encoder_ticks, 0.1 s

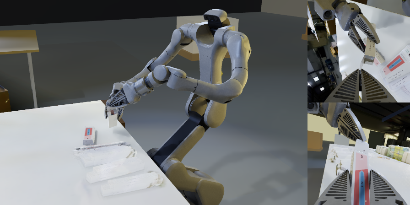R joints -77 -43 -24 -84 32 14 38, 350 -77 119, 58 81 -11, 81 -56 16, 54. L joints 46 34 27 -92 43 -46 -52, 379 -20 208, 44 -70 -57, -1 63 -78, 2. Base. Camera 1161 1427 816, -55 -76 -34, -81 58 0
1170,1563,1777,1087,2411,2210,2484,54,2573,2431,2353,997,2543,1527,1453,2,0,0,2048

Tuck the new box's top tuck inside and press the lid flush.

1170,1563,1777,1087,2411,2210,2484,44,2637,2431,2314,1015,2535,1539,1537,0,0,0,2048
